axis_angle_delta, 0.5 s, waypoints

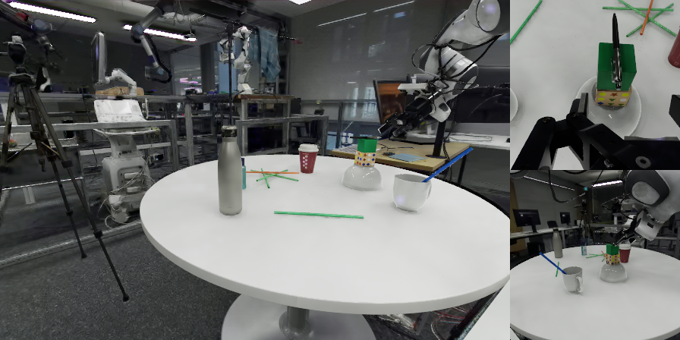R 609 -319 207, 35 70 -62, 91 -42 3, 81. Camera 85 620 312, 81 -52 -26, -54 -84 1

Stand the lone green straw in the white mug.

position: -1.8 8.8 4.2; rotation: -0.44 -0.20 0.87 37.0; gripper: 2.4
